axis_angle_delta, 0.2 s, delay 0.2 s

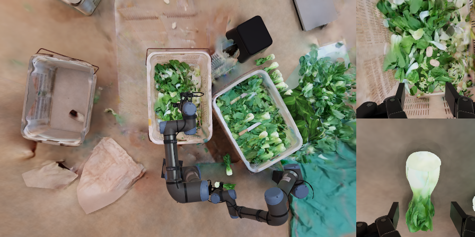R -146 26 79, -1 -38 -92, 100 -3 0, 66. L 535 503 462, 3 12 -99, 0 -99 -12, 53. Camera 565 617 2193, -7 -6 -100, 13 -99 5

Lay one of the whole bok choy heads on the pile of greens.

right position: -0.2 -1.4 -3.8; rotation: -0.80 -0.28 -0.53 0.1; gripper: 6.6
left position: 0.0 0.0 0.0; rotation: 0.33 -0.17 -0.93 0.1; gripper: 5.2
